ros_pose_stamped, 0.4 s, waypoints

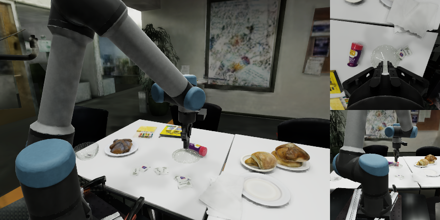R 525 -86 127, -1 0 -100, -96 -26 1, 14. Camera -164 -453 512, 79 55 -28, 57 -82 -2
pose: {position: {x: 0.5250, y: -0.0861, z: 0.1266}, orientation: {x: 0.795, y: -0.607, z: -0.005, w: 0.001}}
gripper: {position: 0.0136}

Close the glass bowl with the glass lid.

pose: {position: {x: 0.5294, y: 0.0395, z: 0.1369}, orientation: {x: 0.828, y: -0.561, z: 0.001, w: -0.001}}
gripper: {position: 0.0000}
